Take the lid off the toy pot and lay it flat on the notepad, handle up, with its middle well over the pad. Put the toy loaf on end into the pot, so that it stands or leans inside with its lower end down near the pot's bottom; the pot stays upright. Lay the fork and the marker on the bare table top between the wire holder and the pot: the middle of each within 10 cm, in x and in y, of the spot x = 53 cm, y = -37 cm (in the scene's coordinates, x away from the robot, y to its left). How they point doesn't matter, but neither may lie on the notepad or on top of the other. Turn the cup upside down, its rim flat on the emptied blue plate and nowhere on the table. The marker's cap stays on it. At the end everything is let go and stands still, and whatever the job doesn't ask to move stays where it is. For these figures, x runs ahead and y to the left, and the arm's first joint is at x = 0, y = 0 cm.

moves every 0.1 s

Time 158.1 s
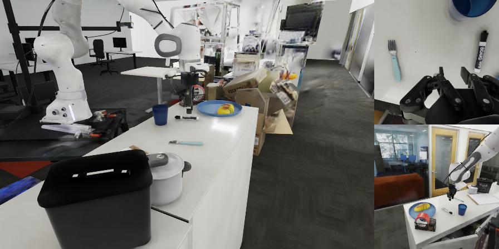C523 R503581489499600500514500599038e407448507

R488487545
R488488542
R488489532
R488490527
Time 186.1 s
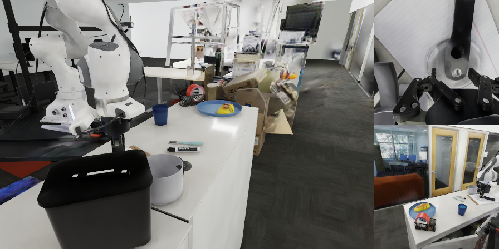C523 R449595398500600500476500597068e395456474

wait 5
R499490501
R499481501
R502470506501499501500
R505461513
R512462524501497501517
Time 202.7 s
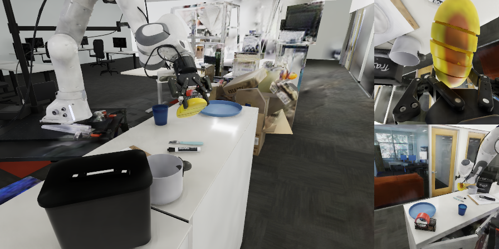C523 R507555419525573437592501538067e415452521

R511480460482509492490
R513478459481509493490
R515477459480509494490
R517476459480508494490
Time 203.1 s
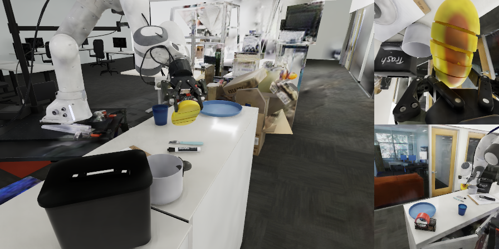C523 R500553406517563424597501523067e423461528

R520477463480507494490
R524479473483504496490
R526481479485502497490
R527482484487501497490
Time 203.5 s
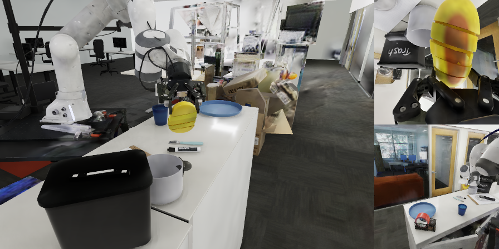C523 R497551395510553416599501513067e431471532

R526482486488501497490
R525482488489501498490
R526484493491499499490
R527486496492499499490
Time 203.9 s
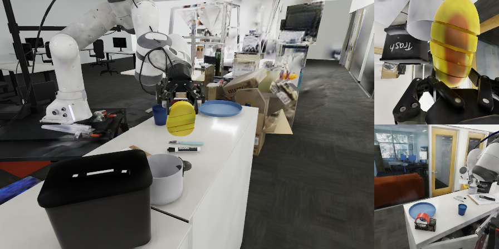C523 R496549390507547412600501508067e434477534

R527486497493498499490
R527486496494499499490
R527487496494499499490
R527487495494499499490
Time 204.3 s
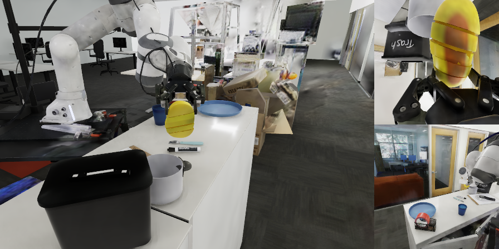C523 R495548388504544410600501505067e435480534

R528488497494498499490
R528489499495497499490
R529490502496496499490
R530491503497496500490
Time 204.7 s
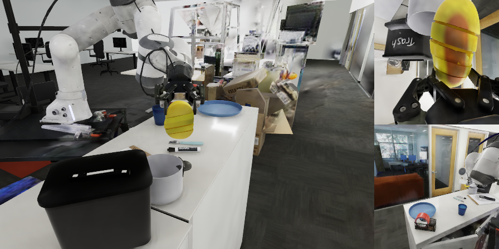C523 R495548387503542409600501503067e436482534

R530491504497495500490
R530490504497495499490
R526492504498496500490
R519495503498497500490
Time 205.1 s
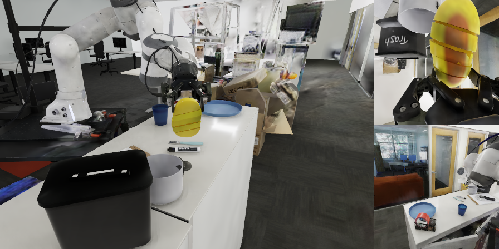C523 R500546387506540408600499506067e437483534

R510497501
R503499500
hold
R497500499
